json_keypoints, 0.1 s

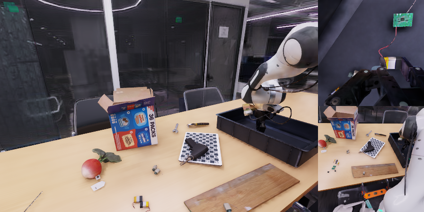R 531 -429 29, -1 0 -100, 61 -80 -1, 30. Camera 106 480 506, 83 -46 -32, -49 -87 -2
{"arm": {"points": [532.4, -428.5, 149.3, 516.0, -409.0, 29.5, 546.0, -448.4, 29.2]}}

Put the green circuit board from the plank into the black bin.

{"arm": {"points": [532.0, -429.7, 147.0, 524.8, -421.4, 27.1, 537.2, -437.8, 27.0]}}
